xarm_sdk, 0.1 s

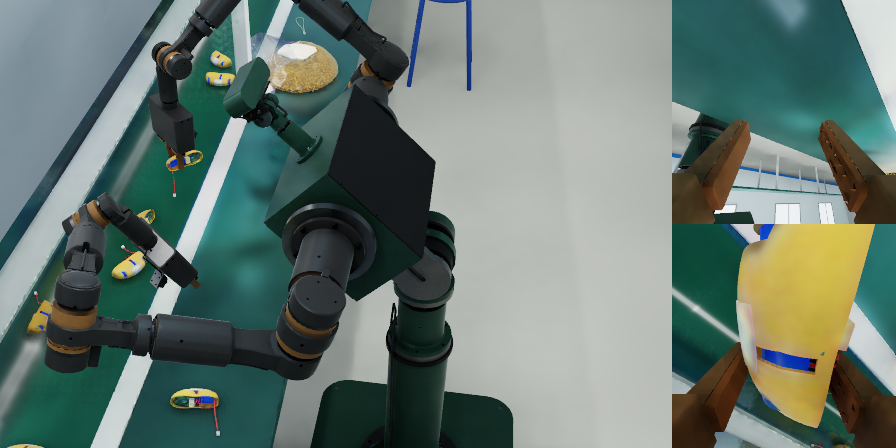R 614 -297 137, 1 1 -100, -71 71 0, 36. L 472 85 117, -34 -36 -87, 74 -67 -1, 37. Base. Camera -45 1417 1331, 13 -78 -61, -99 -16 0
right.set_servo_cartesian([614.0, -296.9, 136.7, -180.0, 0.5, -135.0])
right.set_gripper_position(431)
left.set_servo_cartesian([471.9, 85.3, 116.6, -179.3, 29.4, 48.2])
left.set_gripper_position(440)
base.move(0.0, 0.0, 0.0)

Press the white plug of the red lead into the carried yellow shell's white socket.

right.set_servo_cartesian([611.1, -290.9, 134.3, -180.5, 1.1, -137.5])
right.set_gripper_position(346)
left.set_servo_cartesian([471.9, 85.6, 116.5, -179.3, 29.4, 48.2])
left.set_gripper_position(434)
